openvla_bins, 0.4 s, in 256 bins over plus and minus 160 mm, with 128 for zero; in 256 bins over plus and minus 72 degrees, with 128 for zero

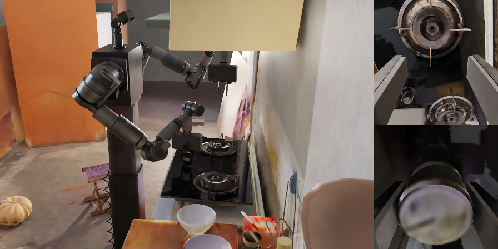R 0 193 1922, -1 94 35, -96 -10 26, 39. L 196 -172 2042, 0 94 34, 95 10 -29, 41. Camera 960, 0 -94 -34

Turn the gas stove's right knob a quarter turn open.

128 128 128 128 93 115 113 128 128 128 128 128 128 128
